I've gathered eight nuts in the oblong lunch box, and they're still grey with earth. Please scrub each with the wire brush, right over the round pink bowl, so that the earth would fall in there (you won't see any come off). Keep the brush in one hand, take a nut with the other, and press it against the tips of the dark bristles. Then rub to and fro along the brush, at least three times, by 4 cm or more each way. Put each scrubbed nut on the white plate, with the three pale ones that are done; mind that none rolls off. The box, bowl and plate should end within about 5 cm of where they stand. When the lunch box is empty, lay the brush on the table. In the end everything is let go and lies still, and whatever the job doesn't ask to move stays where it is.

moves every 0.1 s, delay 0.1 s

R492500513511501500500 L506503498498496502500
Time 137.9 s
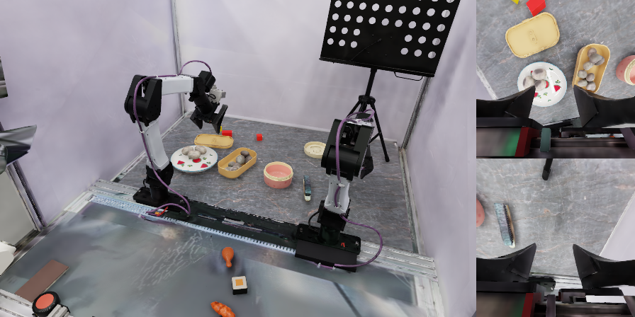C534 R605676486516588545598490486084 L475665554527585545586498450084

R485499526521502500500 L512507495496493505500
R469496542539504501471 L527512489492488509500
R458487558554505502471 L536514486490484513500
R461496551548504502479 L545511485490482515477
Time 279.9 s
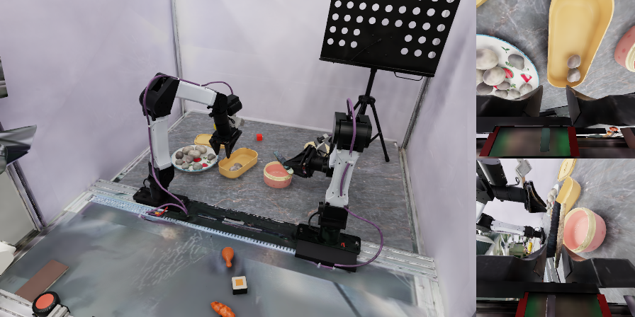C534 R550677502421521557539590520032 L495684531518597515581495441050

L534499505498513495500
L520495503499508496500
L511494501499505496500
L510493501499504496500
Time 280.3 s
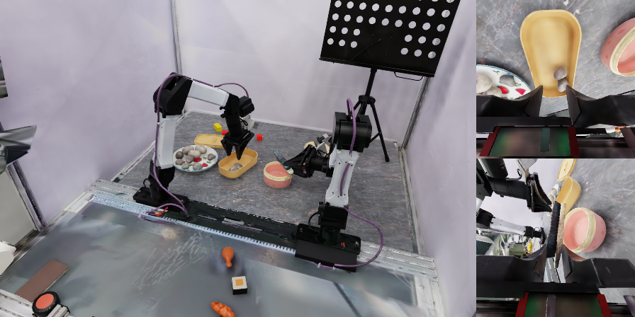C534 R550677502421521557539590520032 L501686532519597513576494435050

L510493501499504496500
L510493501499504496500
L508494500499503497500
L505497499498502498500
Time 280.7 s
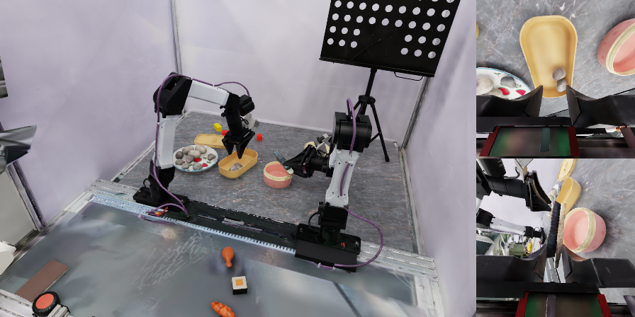C534 R550677502421521557539590521032 L503684533523596513574492434050

L501500498
L499501498
L498501498
L498500499
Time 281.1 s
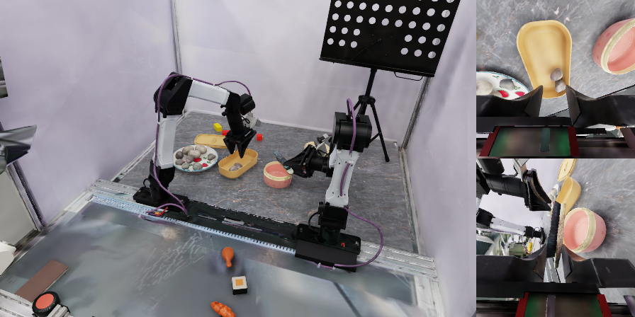C534 R550677502421521557539590521032 L504684532524596511573490433050

hold
hold
hold
hold
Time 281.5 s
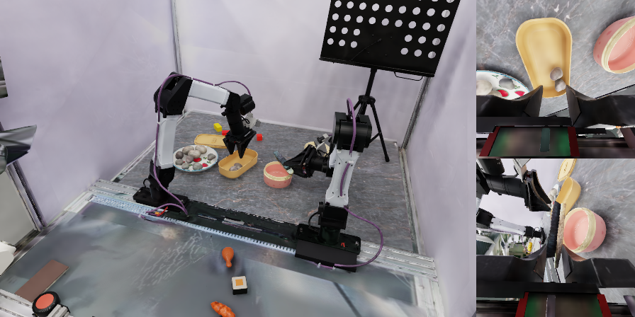C534 R550677502421521557539590521032 L504684532523597511573490433050

hold
L504504501498500496507
L507507500496501492507
L505512500494500492494
L501517501494500493490
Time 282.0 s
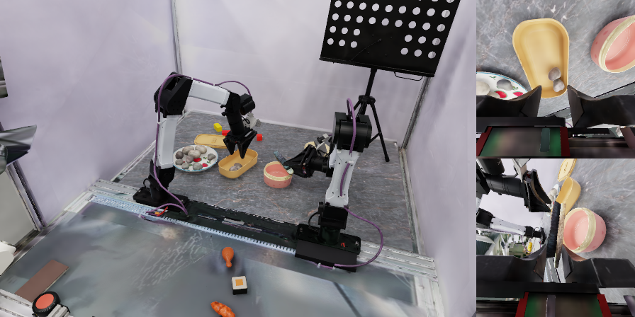C534 R550677502421521557539590521032 L506684532528596508572485432054

L496517501495499497492
L495515499496500499500
L497510498
L498507498
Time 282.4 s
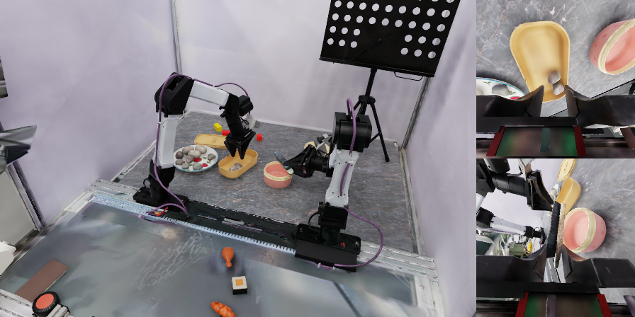C534 R550677502421521557539590521032 L505686532530595505572481434046

L498507499
L497507499
L497507499
L497505499
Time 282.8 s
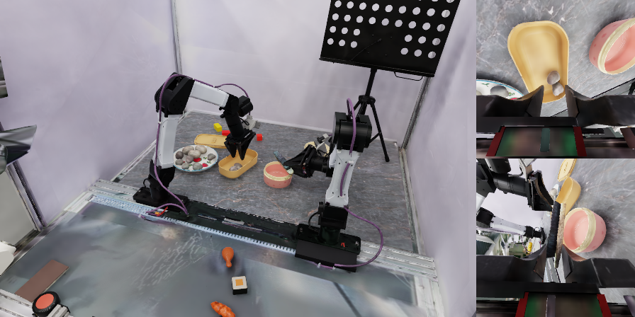C534 R550677502421521557539590521032 L505688532530595504572480433046

L499502500
hold
hold
hold
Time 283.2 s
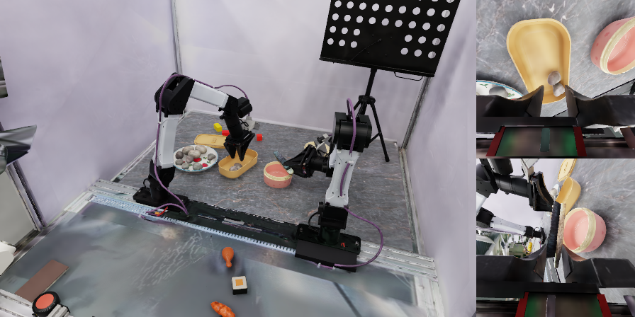C534 R550677502421521557539590521032 L505688532531595504572480433046

hold
L502506501501500499500
L505512502502499498500
L506518501
L507521501
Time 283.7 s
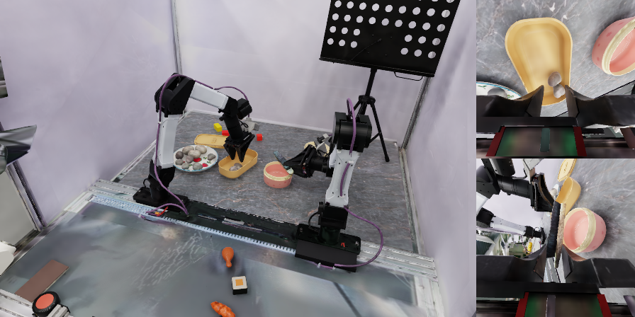C534 R550677502421521557539590521032 L505691532531595505572480433046

L506522499500500500500
L504522496
L504514496
L504507497
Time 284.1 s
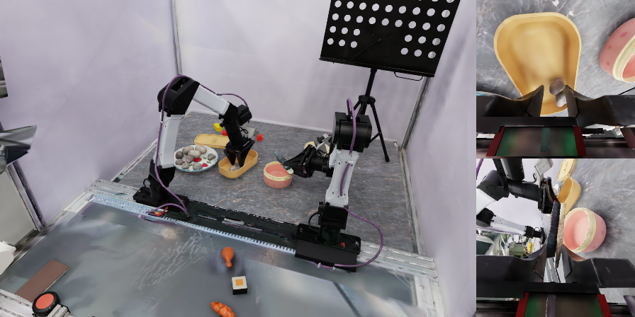C534 R550677502421521557539590521032 L505698531531595504572479434046

L504502500
L503501500
L502501499
L502501499
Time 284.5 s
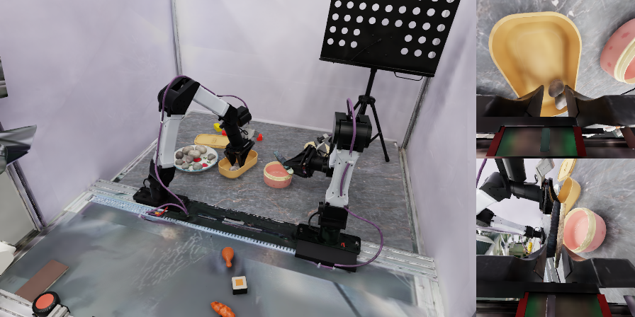C534 R550677502421521557539590521032 L505698531532595504572479433046

L501501499
hold
hold
hold
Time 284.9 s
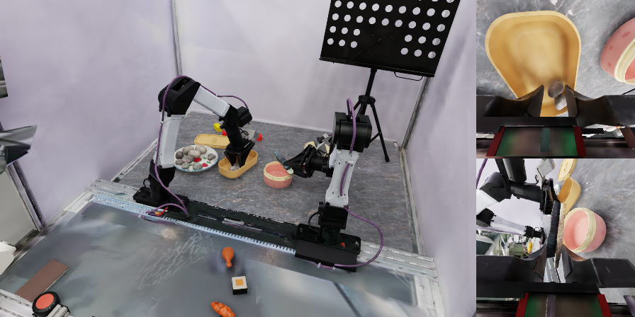C534 R550677502421521557539590521032 L505698531531595504572479433046

hold
hold
hold
L501500500500500500460
